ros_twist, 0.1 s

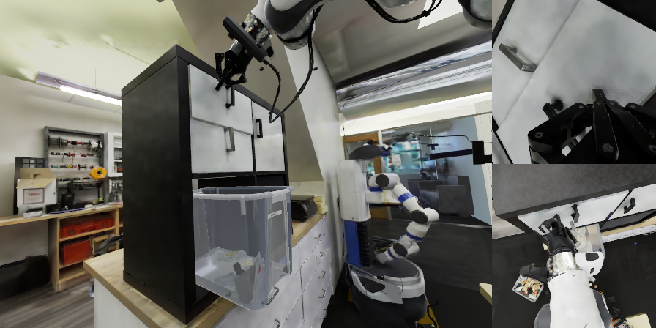R 771 80 689, 82 -1 -57, 47 57 67, 0. Camera 382 513 379, 56 -82 7, -82 -57 -6

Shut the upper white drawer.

twist: {linear: {x: 0.018, y: 0.002, z: -0.010}, angular: {x: 0.06, y: 0.01, z: -0.02}}
gripper: {position: 0.000}
